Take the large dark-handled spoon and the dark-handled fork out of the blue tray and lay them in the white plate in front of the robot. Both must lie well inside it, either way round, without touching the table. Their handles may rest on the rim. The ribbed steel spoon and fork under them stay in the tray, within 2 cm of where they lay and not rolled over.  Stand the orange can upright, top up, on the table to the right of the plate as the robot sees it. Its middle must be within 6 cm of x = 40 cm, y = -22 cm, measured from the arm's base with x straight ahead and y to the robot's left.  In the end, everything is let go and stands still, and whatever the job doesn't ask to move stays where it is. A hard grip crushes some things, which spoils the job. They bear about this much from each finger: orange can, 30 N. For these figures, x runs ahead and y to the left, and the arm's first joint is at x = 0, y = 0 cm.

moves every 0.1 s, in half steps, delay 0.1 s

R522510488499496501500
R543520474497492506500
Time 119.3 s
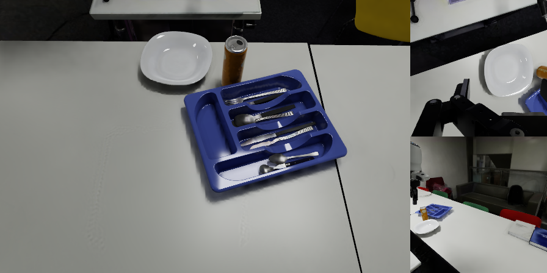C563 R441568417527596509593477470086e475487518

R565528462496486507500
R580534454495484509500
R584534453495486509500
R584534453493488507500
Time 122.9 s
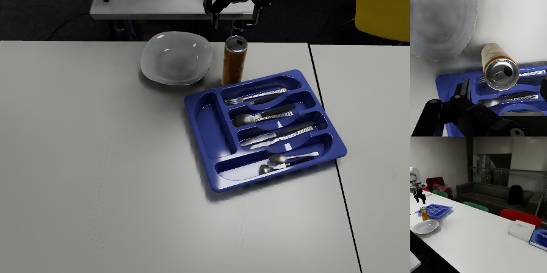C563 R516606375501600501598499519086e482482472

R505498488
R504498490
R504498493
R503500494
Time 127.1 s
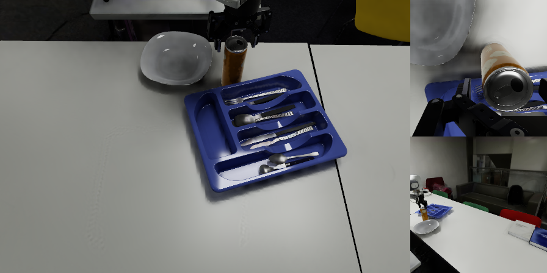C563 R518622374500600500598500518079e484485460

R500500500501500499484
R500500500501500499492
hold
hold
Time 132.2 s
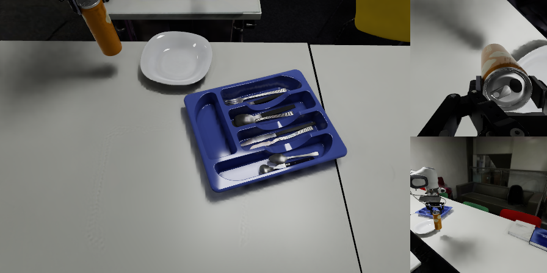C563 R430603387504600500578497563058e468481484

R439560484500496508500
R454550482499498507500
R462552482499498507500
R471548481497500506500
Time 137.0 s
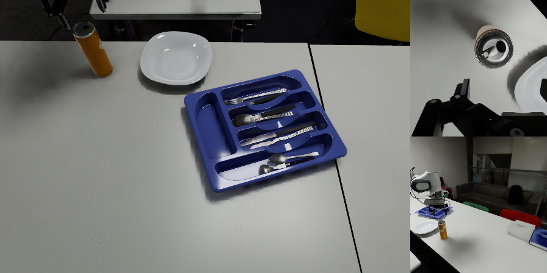C563 R430608381500600498575501567086e468481476

R566494490506504500500
R567496489504504501500
R581496483504506501500
R566494487504506501500
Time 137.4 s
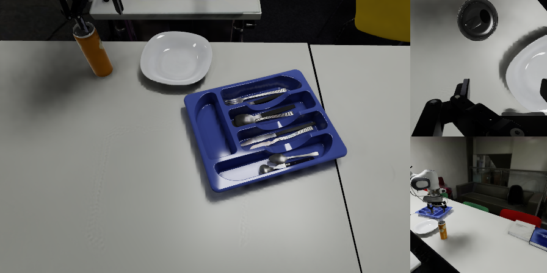C563 R441607378500600498574501567086e469481477

R569498485504498501500
R571502482504490501500
R574504479504486501500
R584510474504478498489
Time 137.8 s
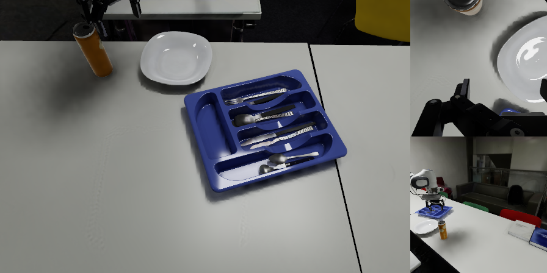C563 R452607375500600498571501570086e471481476

R586516468504474498489
R578516466503472500492
R576520459503468500494
R579522456501464499494
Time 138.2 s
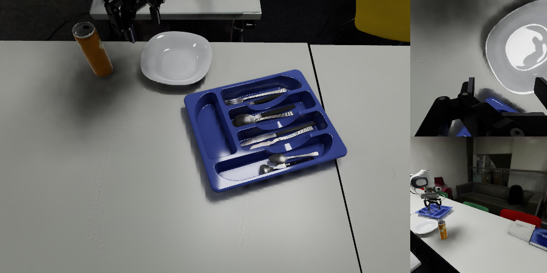C563 R465609372499600499561501579074e473481473

R573522456501466499495
R577522454501464499494
R580524454503464500494
R576522456501466499494
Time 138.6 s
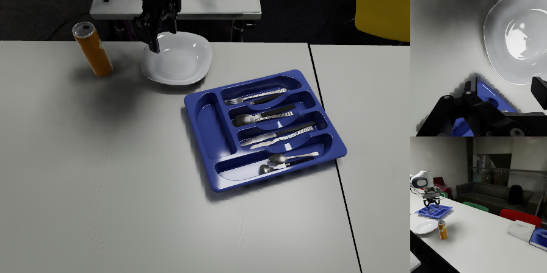C563 R476612368499600499546501589066e475482468

R580522454501464499492
R582524453501462499493
R576522456503466497495
R580524454504464498494
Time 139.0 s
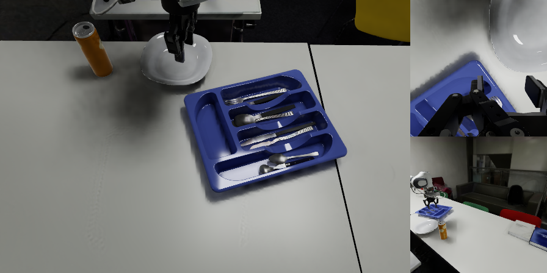C563 R488615363499600499529501596055e478484462

R584524453504464498494
R580524454501466499494
R583526454501464499493
R586526454501462499494
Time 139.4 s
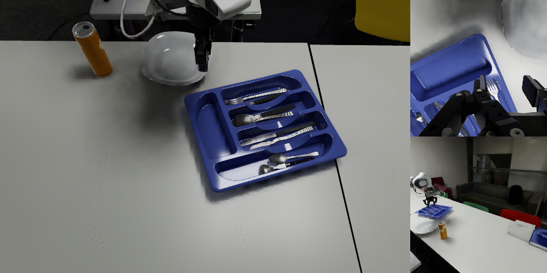C563 R500618358499600499512501599048e482486456

R576524456503464500495
R580528454503462500494
R582530453503460500493
R565528459503466500495
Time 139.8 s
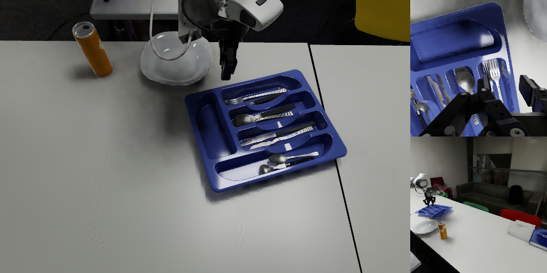C563 R512621354500600499493501600039e486489449

R565530459503468500500
R565532459501468501500
R548526466501476501500
R548528466501484501500
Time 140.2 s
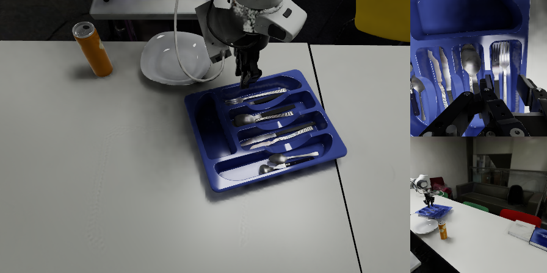C563 R522625350501600499478501597036e489493444

R544528467501492501500
R543528469
R538526470
R533524473
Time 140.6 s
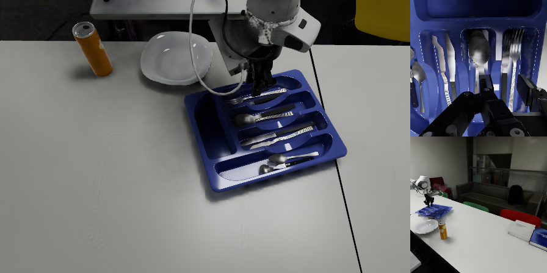C563 R528628348501600500473501596036e491496439

R527522476
R522518479
R519516479
R518516481
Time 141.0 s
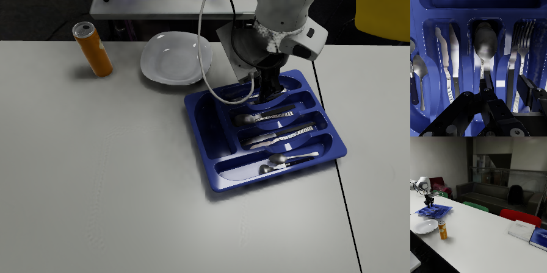C563 R532631346501600500471500596036e493499436

R519516482
R519514482
R515512484
R511508485
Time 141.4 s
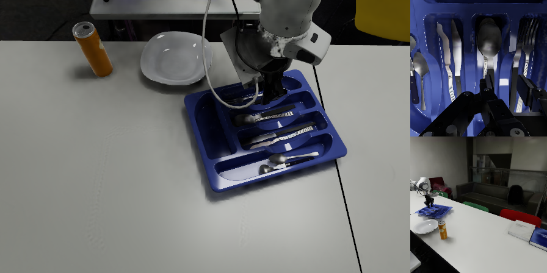C563 R534633345501600500471500596036e494500435

R507506487
R505504488
R504502490
R502502491
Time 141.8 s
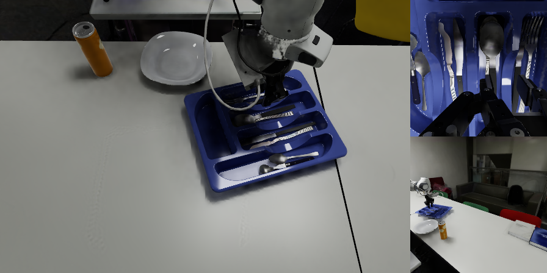C563 R535633344501600500471500596036e495501434

R503502494
hold
hold
R497498503
